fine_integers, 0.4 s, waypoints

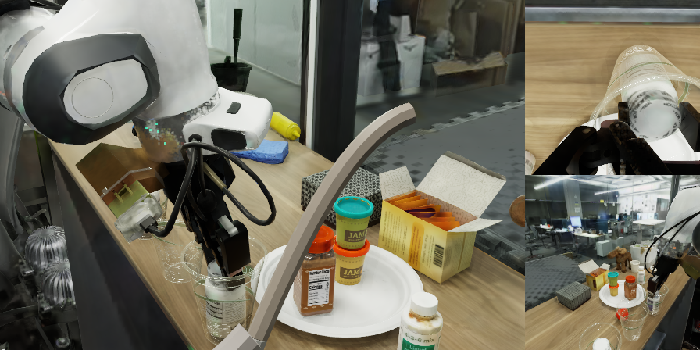R 450 29 89, 22 0 -97, -1 100 0, 39. Camera 204 -490 472, 45 79 -42, 87 -50 0
45048,2937,8902,-78,29169,47,3897

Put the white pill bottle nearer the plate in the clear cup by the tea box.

45032,3214,8845,-44,28962,107,82
